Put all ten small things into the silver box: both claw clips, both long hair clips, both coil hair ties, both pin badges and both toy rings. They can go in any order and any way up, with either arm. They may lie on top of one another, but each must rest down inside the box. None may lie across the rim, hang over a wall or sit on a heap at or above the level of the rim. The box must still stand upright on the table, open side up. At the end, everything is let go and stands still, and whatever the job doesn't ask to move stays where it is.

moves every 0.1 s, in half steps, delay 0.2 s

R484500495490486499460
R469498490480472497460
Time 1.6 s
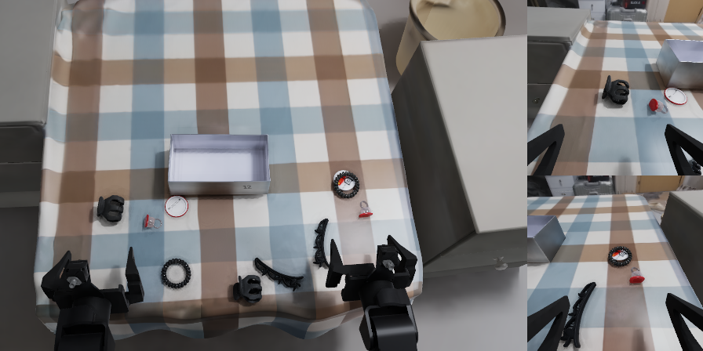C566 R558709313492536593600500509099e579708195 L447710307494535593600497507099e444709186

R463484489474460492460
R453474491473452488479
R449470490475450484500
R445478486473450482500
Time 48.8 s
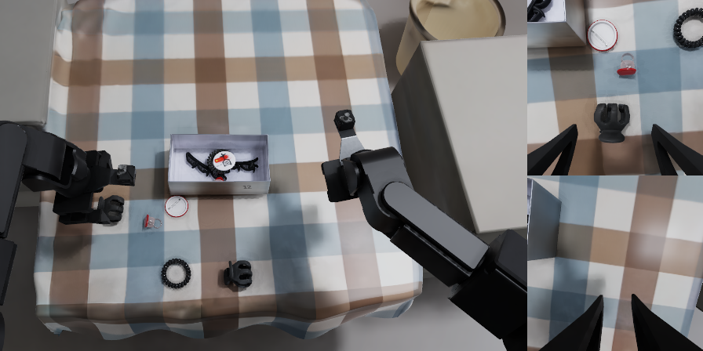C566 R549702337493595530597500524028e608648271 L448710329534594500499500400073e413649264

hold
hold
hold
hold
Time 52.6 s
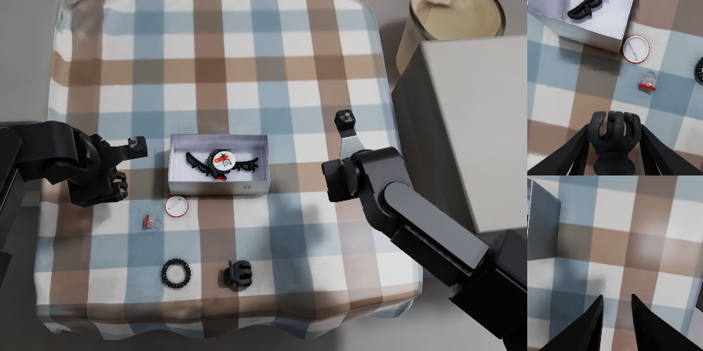C566 R549702337493595530597500524028e608648271 L454704336525596511541500409047e411647264

L600476529500446498490
L606486529500446498490e564512534
L598490531498442498490e573502539
L586490530496444504490
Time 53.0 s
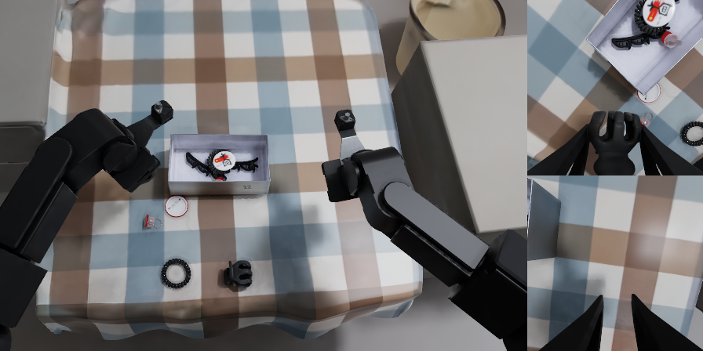C566 R549702337493595530597500524028e608648271 L467701342515597520579500438047e418652266

L584482538498446502490
L581482540498448500490
L552502534498458500490
L532522528498468500490e566478525
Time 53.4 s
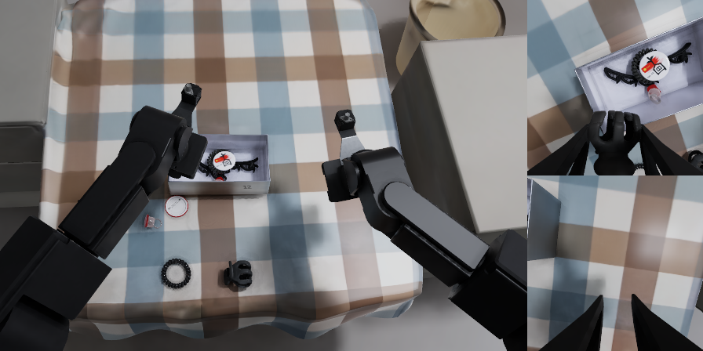C566 R549702337493595530597500524028e608648271 L483701347506598521597500475047e433654272

L511554519498480502490e545492513
L495572512498494504490
L494566506
L498560494494496500490
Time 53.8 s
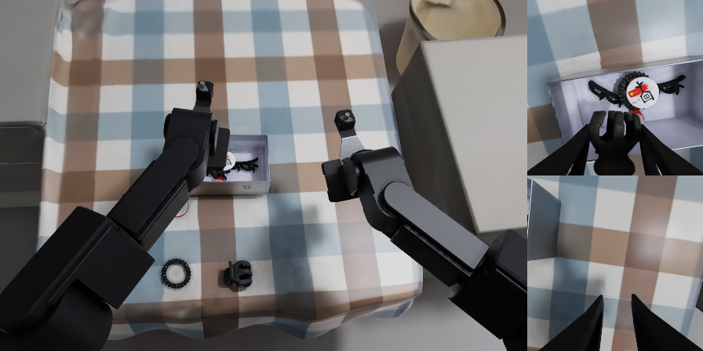C566 R549702337493595530597500524028e608648271 L487709351503597523599500488047e444653275

L502536494
L506512498
L508500503
L508498501
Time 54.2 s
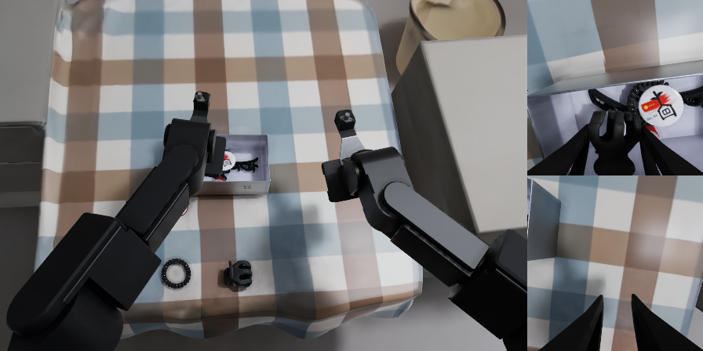C566 R549702337493595530597500524028e608648271 L485717351501598521599501489047e446655275

L508498501500500498514
L508498503500500498510
L506498502500500498509
L504498502
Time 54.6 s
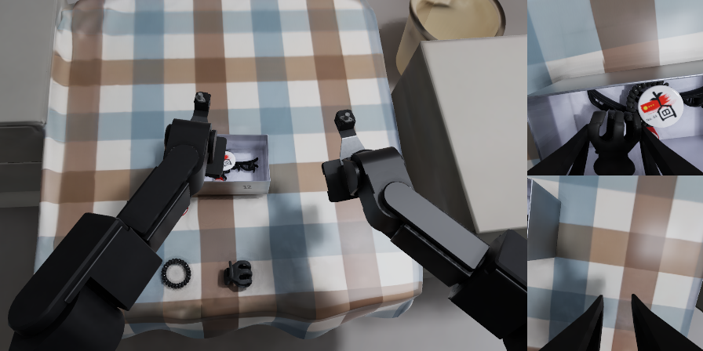C566 R549702337493595530597500524028e608648271 L486717351502598520599500489055e447655275

hold
hold
hold
hold
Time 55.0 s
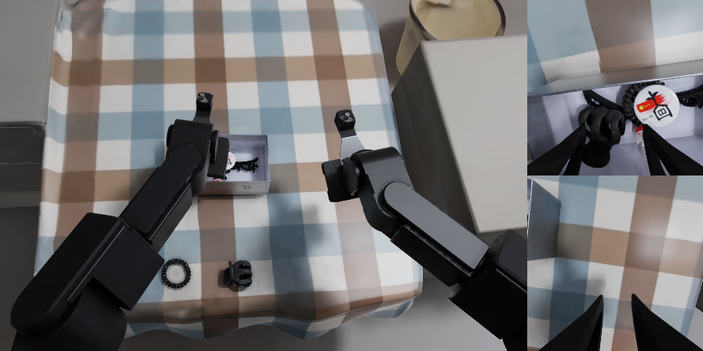C566 R549702337493595530597500524028e608648271 L487717351502598520599500489055e447655275

L498464500
L498428500
L511406491508500501500
L515400481512498501500
L535440434514500501518
L549474399516496501518
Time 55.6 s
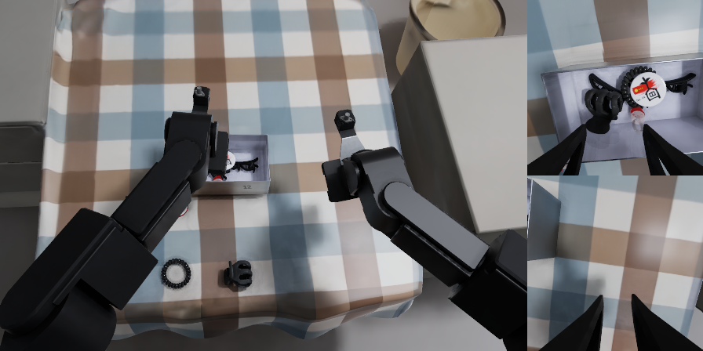C566 R549702337493595530597500524028e608648271 L487706346502598518600499495055e443655274

L566506364514498499511e470534476
L570522352510498499500e485524485
L564506360512502503500
L559502368514500501500
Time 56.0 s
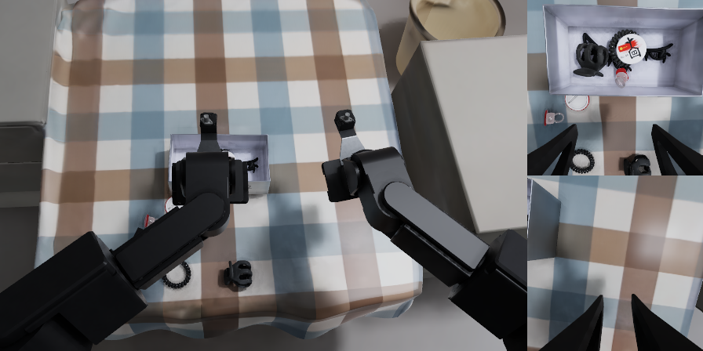C566 R549702337493595530597500524028e608648271 L495703326499596526600500507073e438658272

L550518381508500501500
L545524401504504500500e530502506
L532528442504506502500
L520532471504506500500
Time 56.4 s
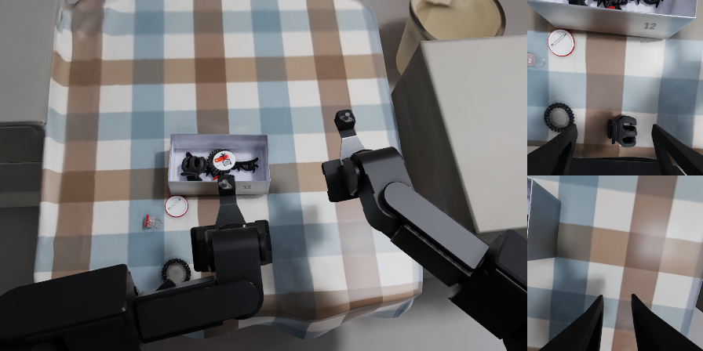C566 R549702337493595530597500524028e608648271 L503705305496595532599500513073e440660271

L507530482
L503518486
hold
L502496504
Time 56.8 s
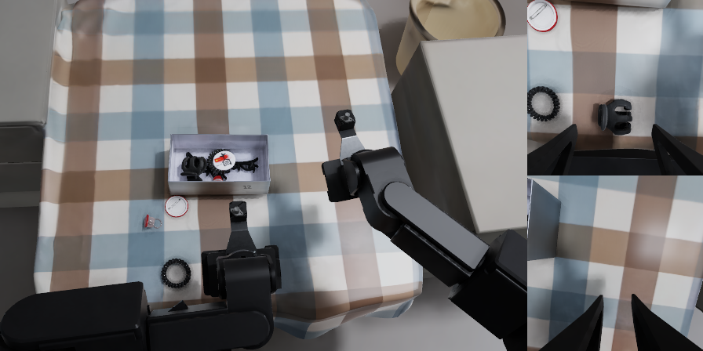C566 R549702337493595530597500524028e608648271 L505710301497594533599500511073e443663270

L502496502
L502498502
hold
hold
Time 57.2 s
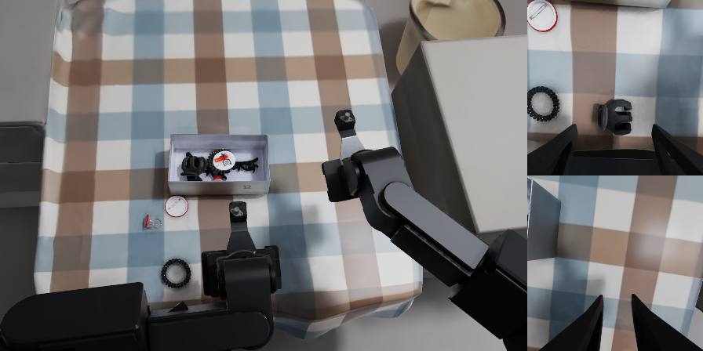C566 R549702337493595530597500524028e608648271 L505710301497594534599500511073e443664270

hold
L500536500
L500572500500504500500
L495592486492500499500
L493582485492498501500e503552462
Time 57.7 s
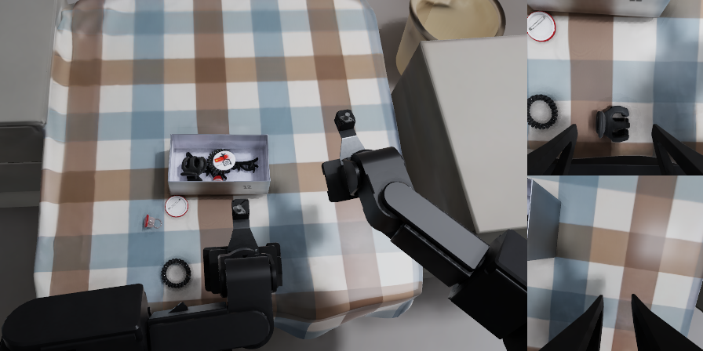C566 R549702337493595530597500524028e608648271 L506714303498593537600499507073e443667267

L498540498e503518486
L500516498
L502506496498500500460
L500508496496500500460
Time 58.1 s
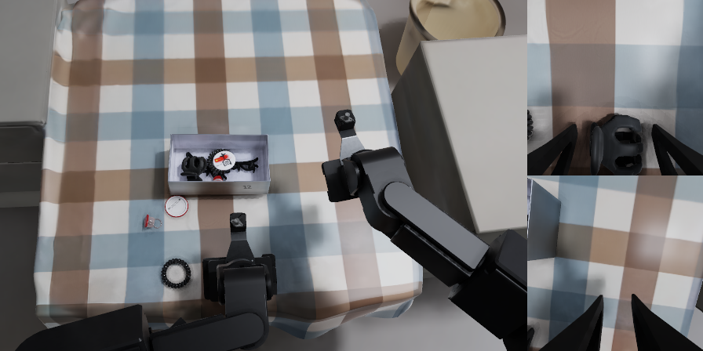C566 R549702337493595530597500524028e608648271 L505724302497594535600500508073e443676262

L498508496496500500460
L498508496498500500460
L498490494498500500460
L499472492496498500460
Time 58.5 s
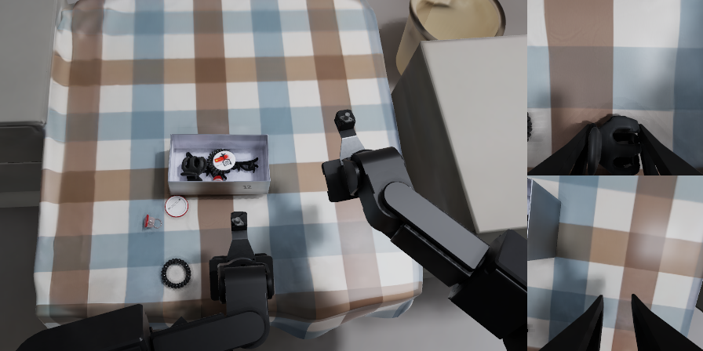C566 R549702337493595530597500524028e608648271 L505723303497594535600500508045e443675262

L500438498
L504408506506506500490
L503426514510508499490
L497468508508506501490e493464520
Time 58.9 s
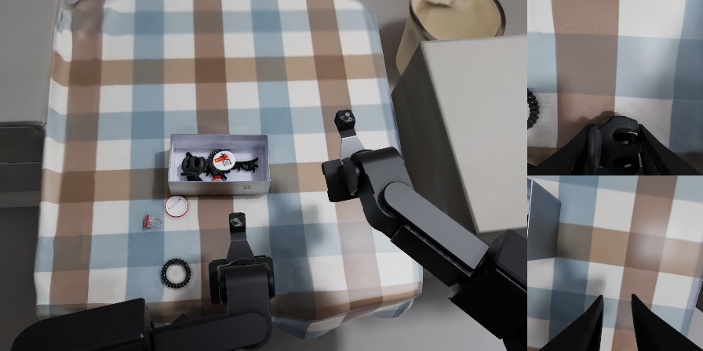C566 R549702337493595530597500524028e608648271 L506716300497595531599500511045e444670266

L490502495e492488505
L492500495
L494488506
L494490504
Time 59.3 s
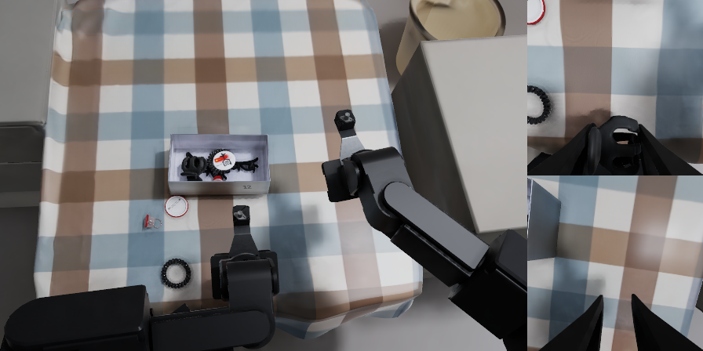C566 R549702337493595530597500524028e608648271 L506713301497595532600500509045e443664270

L494492504
hold
hold
hold
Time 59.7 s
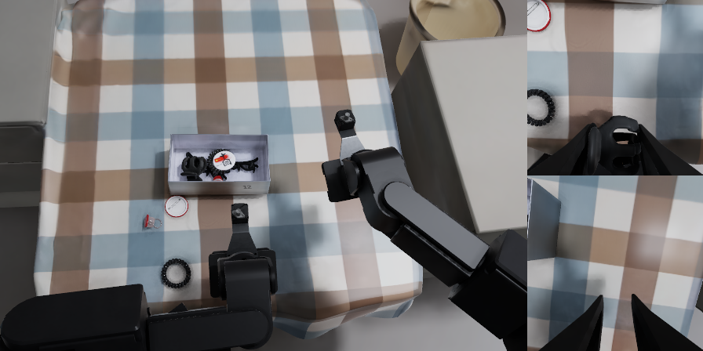C566 R549702337493595530597500524028e608648271 L506712302497594534600500508045e443664270

hold
L502488534500504496490
L503474568503510492490
L496458610505508486490
L487460627505508486490
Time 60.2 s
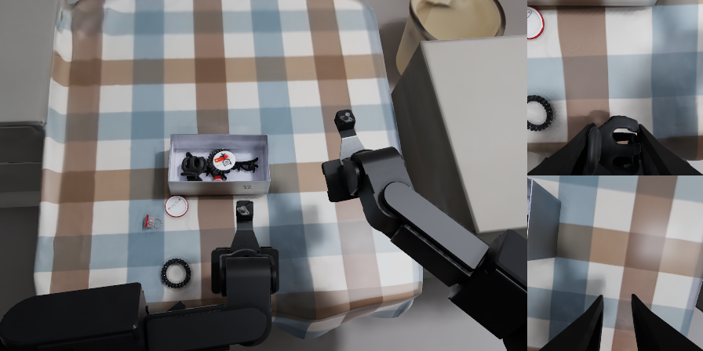C566 R549702337493595530597500524028e608648271 L508708307503593536600497500045e441663270

L484458643505506486490
L484460643503506486490e504460522
L486480639503506486490e518462523
L493494634503508486490
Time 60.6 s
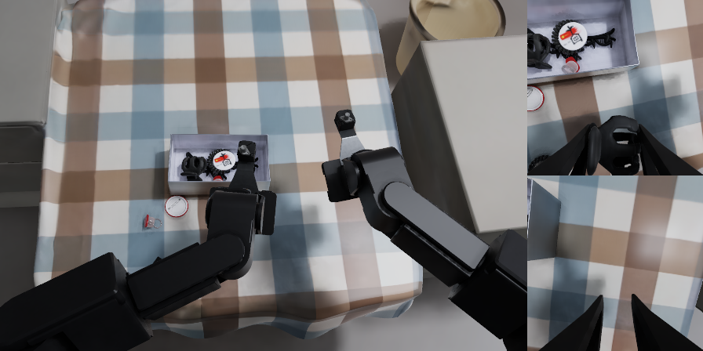C566 R549702337493595530597500524028e608648271 L508700331517591537598487487045e440660271

L493524600499502490490
L487542577496498494490
L492572536494498496490
L491592515494494500490
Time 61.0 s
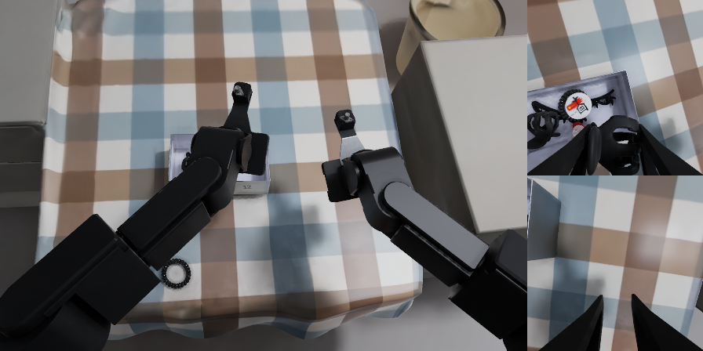C566 R549702337493595530597500524028e608648271 L508701352527588539595481477045e444655275

L496586498494496500490
L501586486490496499490
L503560484492496499490
L503534486494496500490
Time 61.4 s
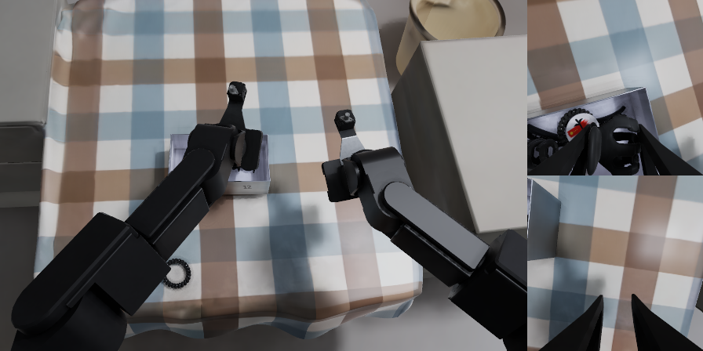C566 R549702337493595530597500524028e608648271 L507711355527587541596481478045e448655275

L507522488
L509520489
L509522489494500498514
L509522489494500498510
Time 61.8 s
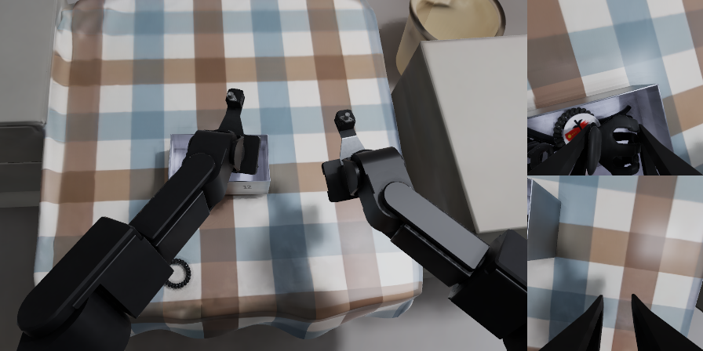C566 R549702337493595530597500524028e608648271 L506713355526588540596481479045e449657274

L505518490496498500509
L503512492
L502506496
L502500500
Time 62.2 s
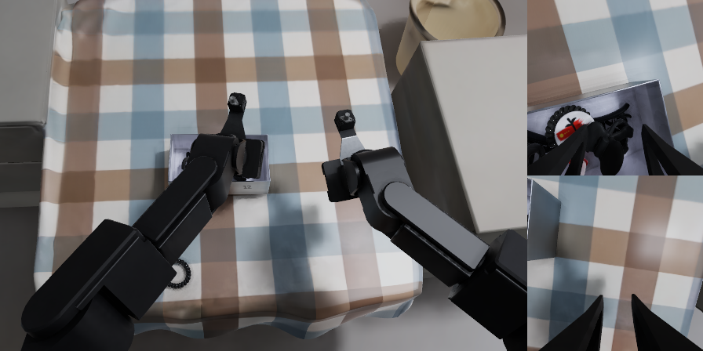C566 R549702337493595530597500524028e608648271 L507716354526588539596480480053e450658274

hold
hold
hold
hold
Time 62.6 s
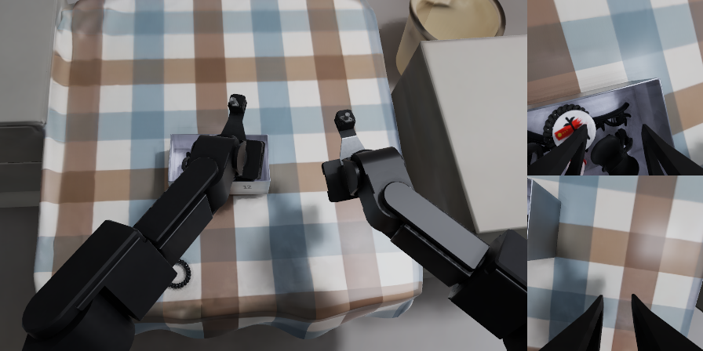C566 R549702337493595530597500524028e608648271 L507716353526589538596480481053e449658274

L500464500
L500428500
L490398495504508500514
L468388496508512503514
L421418477507518513508
L395454449505524520500
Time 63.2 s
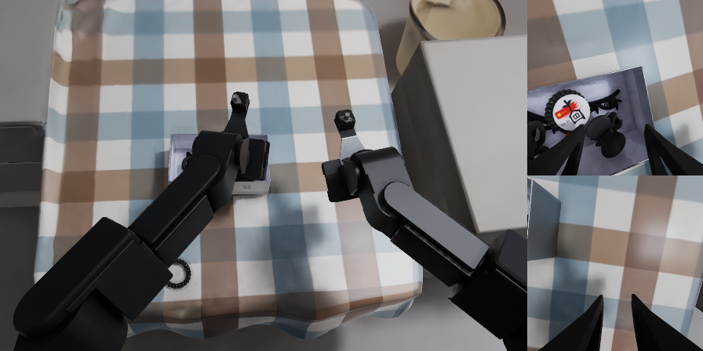C566 R549702337493595530597500524028e608648271 L506705350526590534596480479065e443656273

L382480434504528524500
L387486430504530522500e379490452
L418512438505526518500e411500456
L444538446503520512500
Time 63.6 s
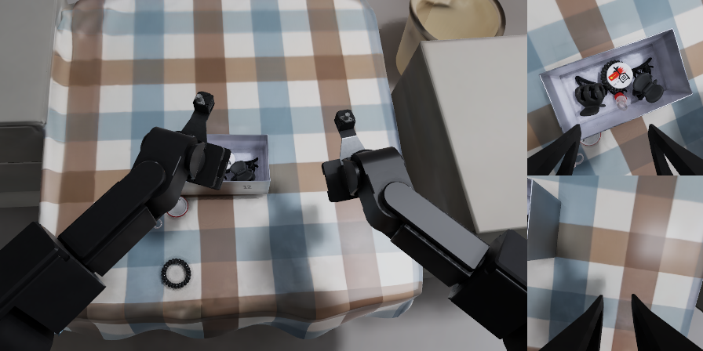C566 R549702337493595530597500524028e608648271 L483699340518593531593494464066e424653269

L474572464501512510500
L493590481500506506500
L497582488
L492566493
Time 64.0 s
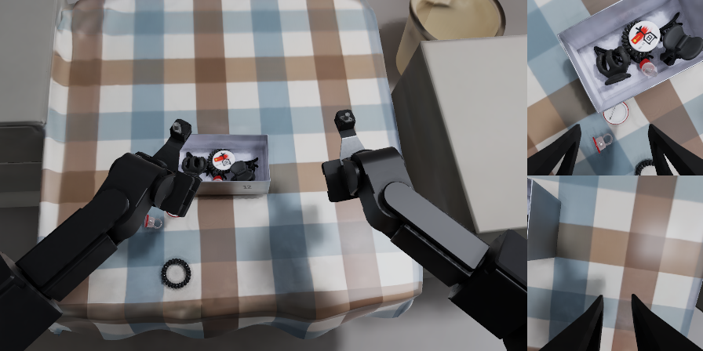C566 R549702337493595530597500524028e608648271 L477709334517593532590499456066e415655263

L494530500
L494512500
L498504498
L498504498
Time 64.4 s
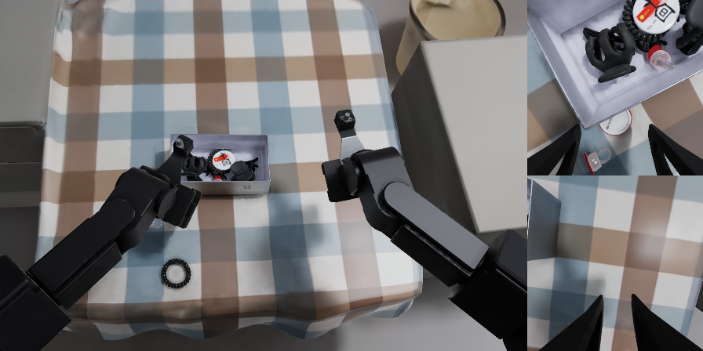C566 R549702337493595530597500524028e608648271 L476717333516594530590499456066e416658262

L498504498
L498504498
hold
hold
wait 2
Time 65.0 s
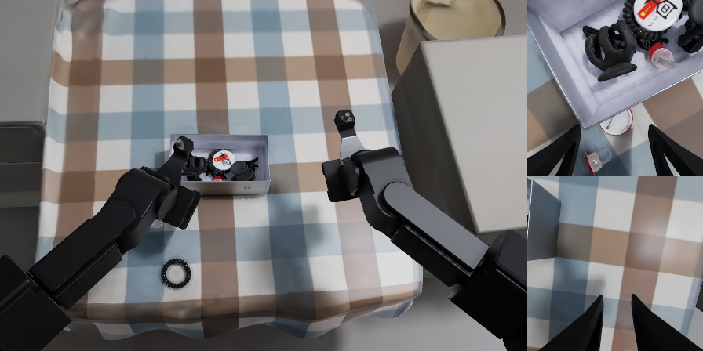C566 R549702337493595530597500524028e608648271 L476718333515594530590500456066e417659262

L500516500
L502534500
L500544496
L501542492
L500526496
L498516500
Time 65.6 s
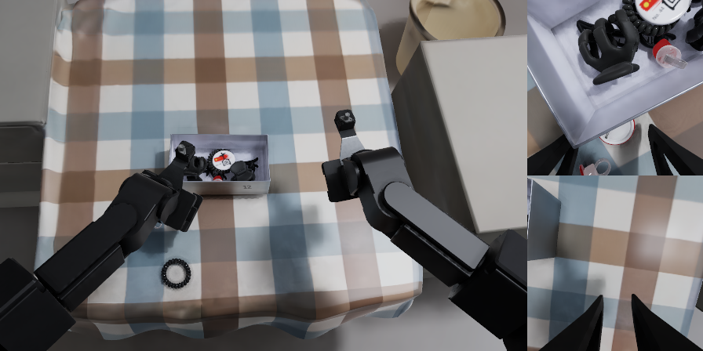C566 R549702337493595530597500524028e608648271 L476724333515594531589500455066e418660262

L500510498
L500510496
L502508496
L502508498
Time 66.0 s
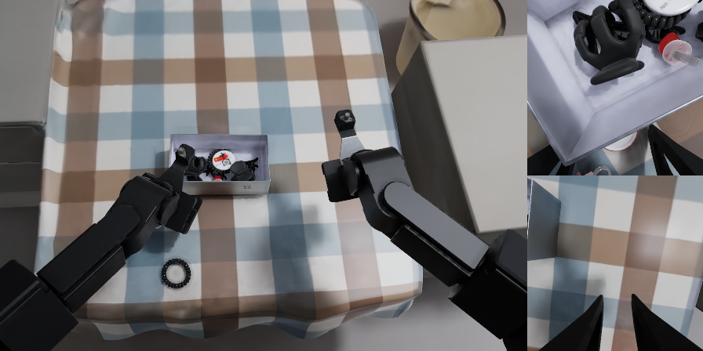C566 R549702337493595530597500524028e608648271 L476725333515594531590500456066e418661262

L502506498
L502506498
L502506498500500500460
L502506498500500500460
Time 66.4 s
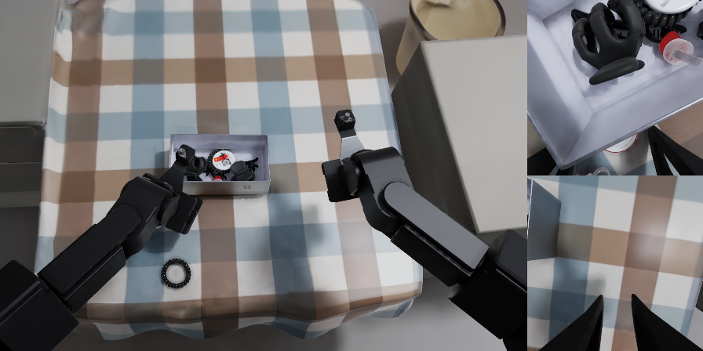C566 R549702337493595530597500524028e608648271 L476725333515594531590500456066e418661262

L500506496498500500460
L498504498498498500460
L498484498500498500460
L498464498500500500460
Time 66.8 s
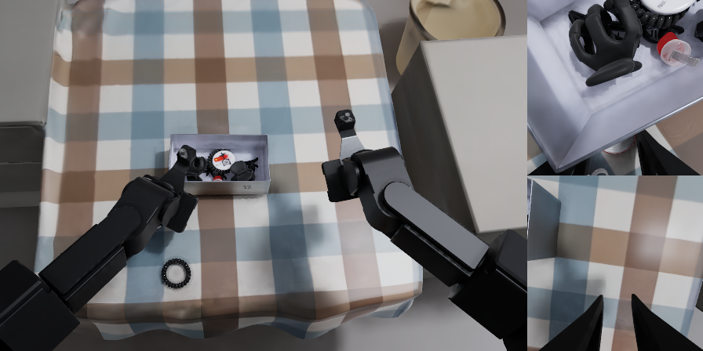C566 R549702337493595530597500524028e608648271 L476725333515594531589500455042e418661262

L500422500
L501384508
L501372520508500495490
L504378522511502493490e478460506
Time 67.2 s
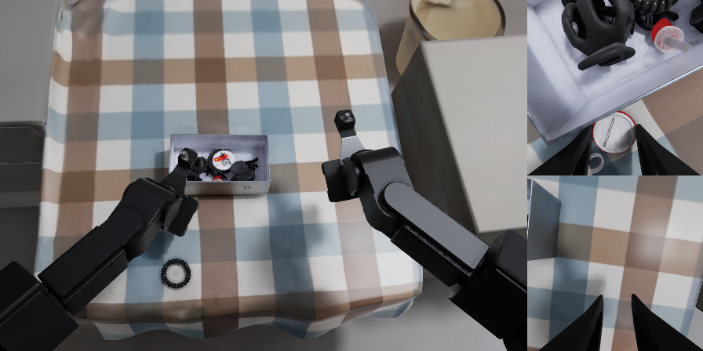C566 R549702337493595530597500524028e608648271 L476720330512596526590500456042e417660262

L505426512508502497490
L501458510506502496490
L497470510
L497470510
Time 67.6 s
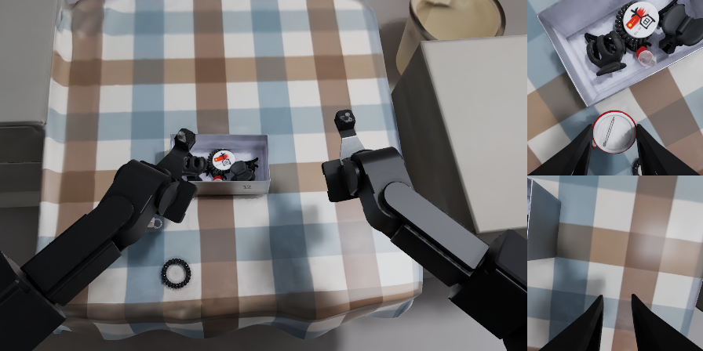C566 R549702337493595530597500524028e608648271 L477708331515595528590499456042e415656263

L495470512506500498490
L497470512506500498490
L497474510
L500484506
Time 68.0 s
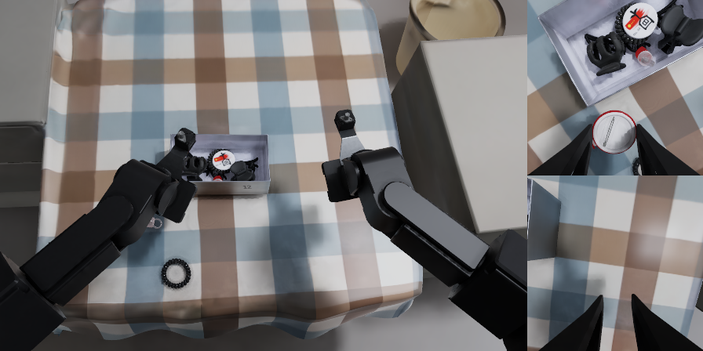C566 R549702337493595530597500524028e608648271 L476707332515595529590500455042e414655263

L500494502
hold
hold
L509480513500496500490
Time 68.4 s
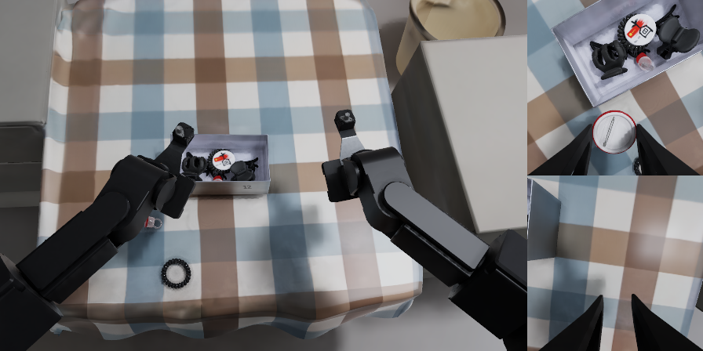C566 R549702337493595530597500524028e608648271 L476705332515594530590500456042e415653264

L520464523500494500490
L552466560500488500490
L583484582498484500490
L588524584494482502490
L571552581494482504490
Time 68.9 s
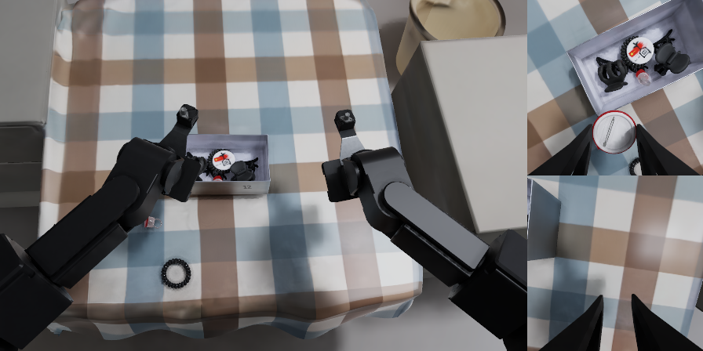C566 R549702337493595530597500524028e608648271 L484698341513594531592499462042e424651269

L530582558492482505490
L508594535491484507490
L495582516494490506490
L492570503494492506490
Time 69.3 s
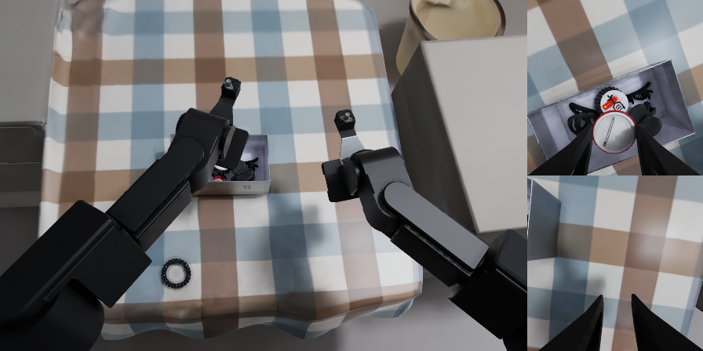C566 R549702337493595530597500524028e608648271 L497707354512594532595498469042e444649277

L496546496494496504490
L503534488494500504490
L505528486
L503526486
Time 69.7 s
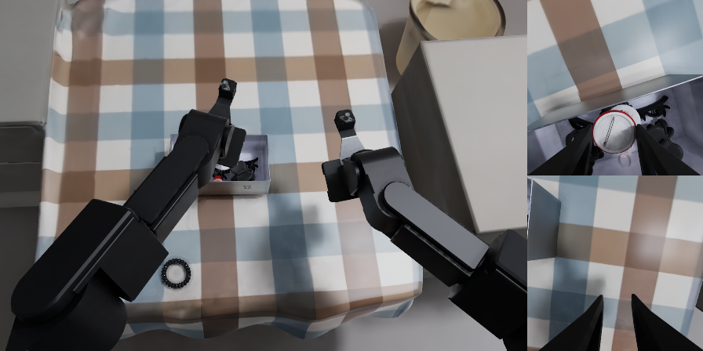C566 R549702337493595530597500524028e608648271 L495712357510594532596499472042e449649278

L503526486496500502514
L503526488496500502510
L505524488496500502509
L503516492
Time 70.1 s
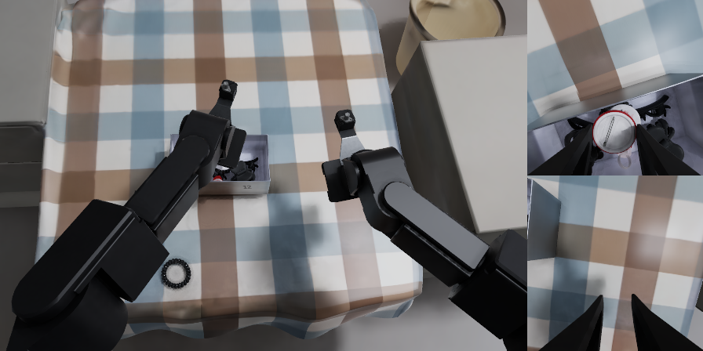C566 R549702337493595530597500524028e608648271 L495713356509595531596500472049e450650277

L502506496
hold
hold
L498472500
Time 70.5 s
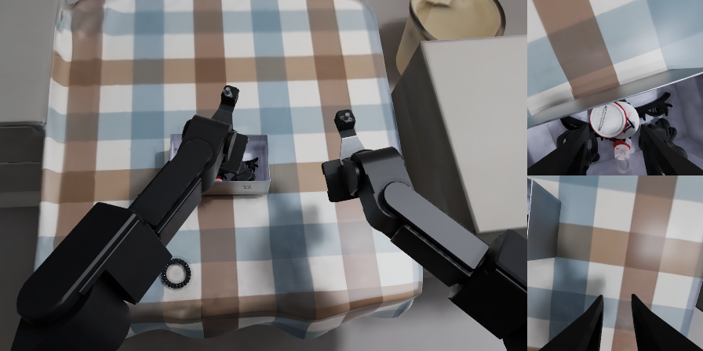C566 R549702337493595530597500524028e608648271 L496715355509595530596500472050e450651277

L498442500
L501422492504506498525
L493416487508508497525
L477434454510514497515
L471456422510520497500
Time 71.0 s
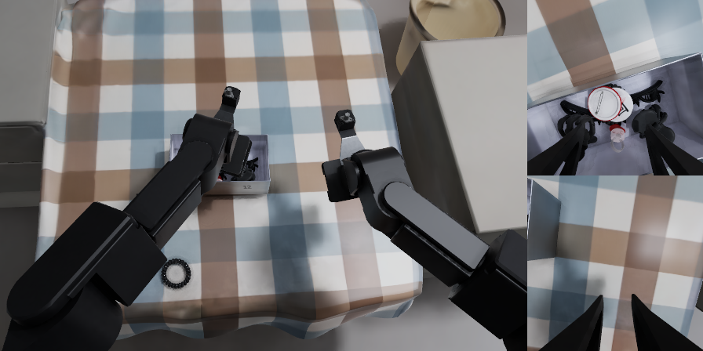C566 R549702337493595530597500524028e608648271 L495709351509596526596499472073e443651275

L469482392508526497500
L469508372504528498500
L475514370504528498500
L472512376506526498500
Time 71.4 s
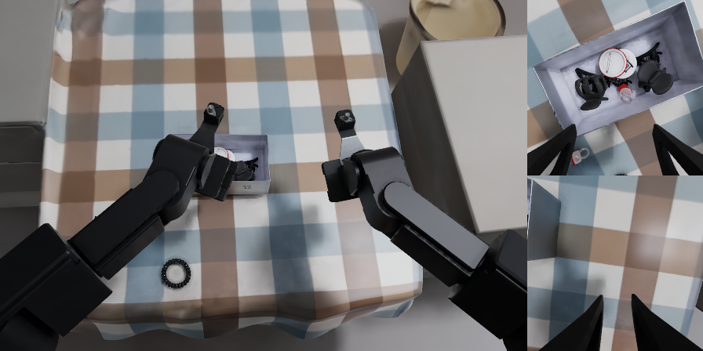C566 R549702337493595530597500524028e608648271 L487705333513595528592500460075e424655268

L472518378504526496500
L470520380502524496500
L475522404502520498500e438502446
L483522425504516498500e455500459
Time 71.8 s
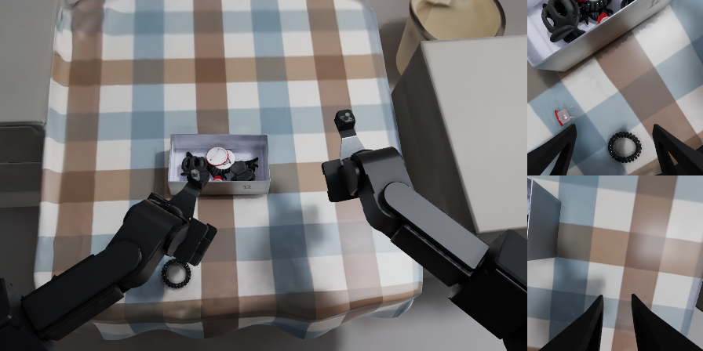C566 R549702337493595530597500524028e608648271 L480711311518595527585499447075e409660256

L493524455502510500500
L498528476
L500516494
L496504500
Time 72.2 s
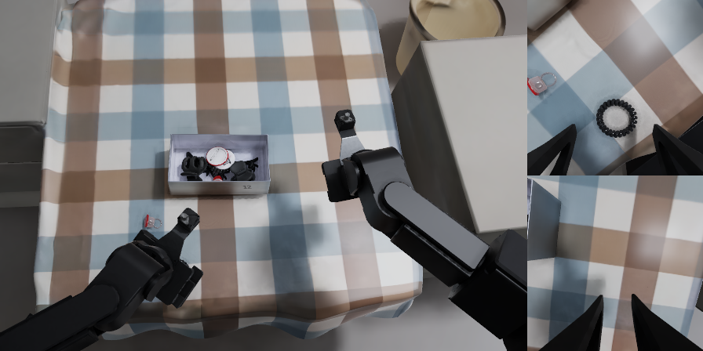C566 R549702337493595530597500524028e608648271 L478716301520594527581500441075e402661249

L494500504
L494498502
L494498502
L494498502
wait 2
L498518502
L496536502
L492546499
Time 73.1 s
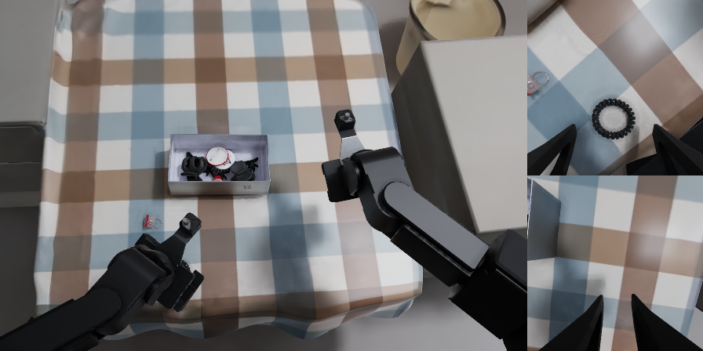C566 R549702337493595530597500524028e608648271 L479717301521594529580500441075e402662249

L494542498
L500524502
L504516500
L508510499
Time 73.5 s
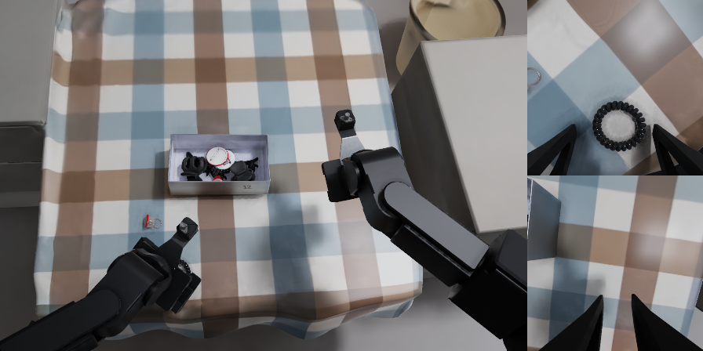C566 R549702337493595530597500524028e608648271 L476724301519594528581501442075e403664248

L508508499
L508506499
L508504501
L508504499
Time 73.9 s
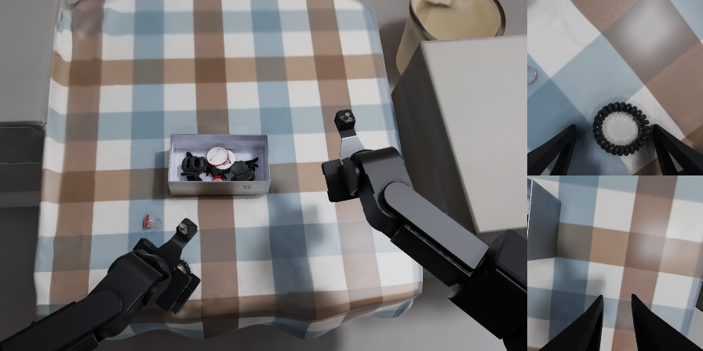C566 R549702337493595530597500524028e608648271 L476725301519594528581501442075e403664247

L506504498
L506502498500502498460
L508504499500502498460
L504504498500500500460
L502504500500498500460
